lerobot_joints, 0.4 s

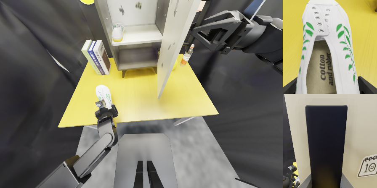R joints -51 62 46 -114 -86 30 17, 487 -132 502, 27 96 1, 96 -27 0, 28. L joints -13 -23 -37 114 11 66 -28, 417 250 115, 80 35 -49, 41 -91 0, 65. Torso joints 40. Base. Camera 220 26 601, 51 0 -86, -2 -100 -1
{"right_j1.pos": -50.9, "right_j2.pos": 62.1, "right_j3.pos": 45.7, "right_j4.pos": -113.7, "right_j5.pos": -86.3, "right_j6.pos": 30.3, "right_j7.pos": 16.5, "right_grip.pos": 28, "left_j1.pos": -13.1, "left_j2.pos": -23.0, "left_j3.pos": -37.5, "left_j4.pos": 114.3, "left_j5.pos": 10.7, "left_j6.pos": 66.2, "left_j7.pos": -28.1, "left_grip.pos": 65, "t1.pos": 40.0, "forward.pos": 0.0, "left.pos": 0.0, "turn_left.pos": 0.0}

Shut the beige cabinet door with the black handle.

{"right_j1.pos": -50.5, "right_j2.pos": 63.3, "right_j3.pos": 45.4, "right_j4.pos": -113.5, "right_j5.pos": -86.6, "right_j6.pos": 31.5, "right_j7.pos": 16.3, "right_grip.pos": 0, "left_j1.pos": -13.1, "left_j2.pos": -23.0, "left_j3.pos": -37.5, "left_j4.pos": 114.3, "left_j5.pos": 10.7, "left_j6.pos": 66.2, "left_j7.pos": -28.1, "left_grip.pos": 24, "t1.pos": 40.0, "forward.pos": 0.0, "left.pos": 0.0, "turn_left.pos": 0.0}
